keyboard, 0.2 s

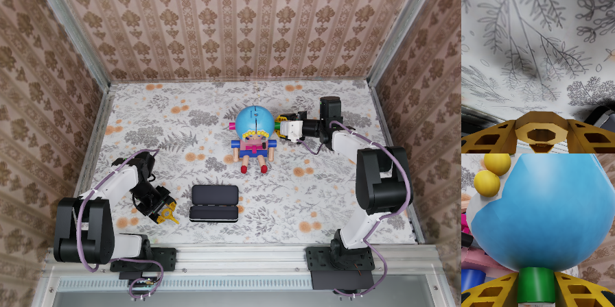R 139 804 560, -86 36 36, 0 -71 71, 24. L -233 911 291, 33 92 -22, 62 -3 78, 34. Camera 958, -2 87 49, 100 3 0

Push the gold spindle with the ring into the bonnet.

R> x24 L> d10 r19 w9 i3 e3 j2 x34
